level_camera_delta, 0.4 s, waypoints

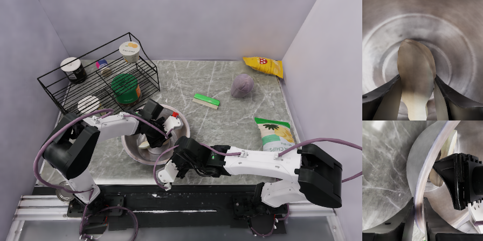R -7 760 292, -61 76 23, -54 -61 58, 15. L -78 836 392, 44 89 16, 37 -2 -93, 44. Camera 861, 2 86 51, 100 -2 0

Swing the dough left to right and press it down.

R500500500500500500492 L505485498501542497498
